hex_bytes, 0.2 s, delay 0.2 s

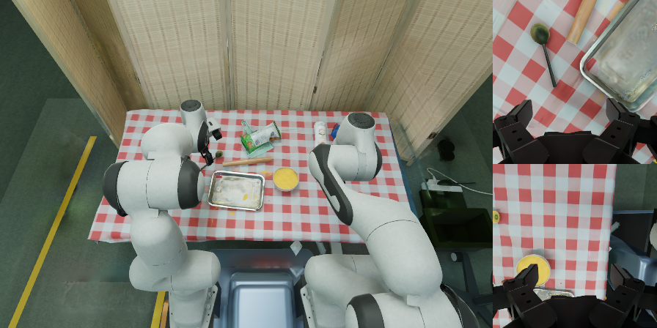R 297 948 505, 0 100 0, 0 0 -100, 85. L -185 1107 701, 1 100 0, 55 0 -84, 85. Camera 1256, 0 86 51, 100 0 0

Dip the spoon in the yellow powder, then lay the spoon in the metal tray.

80080080080080080000382B7D48987FB7FC79A000
